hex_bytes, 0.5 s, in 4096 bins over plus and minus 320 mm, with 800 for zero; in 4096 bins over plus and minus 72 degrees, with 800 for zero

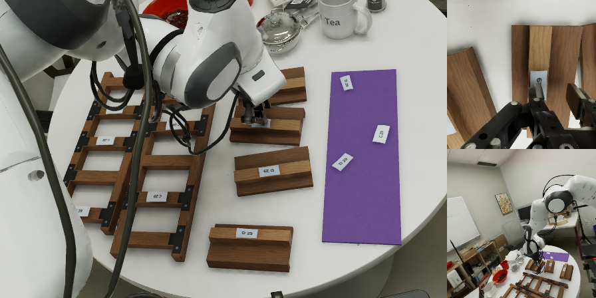R -113 802 672, 4 98 17, 23 -17 96, 33. Camera 853, -19 79 59, 97 23 0

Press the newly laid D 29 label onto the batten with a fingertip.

80A7FF7C4800800800A1B
